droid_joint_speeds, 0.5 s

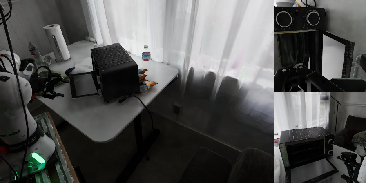R joints 41 7 40 -161 -79 115 75, 220 259 123, 82 -19 -55, -53 12 -84, 87. Camera 149 -568 646, 42 66 -62, 81 -58 -7

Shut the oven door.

[-0.11, 0.23, -0.22, 0.08, -0.40, -0.02, 0.10, 0.00]
